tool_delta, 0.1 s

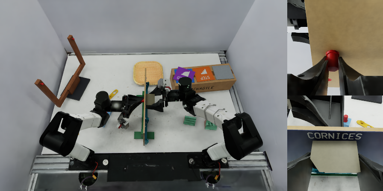R 17 773 426, -99 15 3, 3 0 100, 64. L -31 771 424, 100 3 -2, -3 99 -13, 17. Camera 959, -2 86 51, 100 2 0

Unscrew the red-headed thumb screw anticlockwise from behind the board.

R498499499500499501459 L503505500499501445483
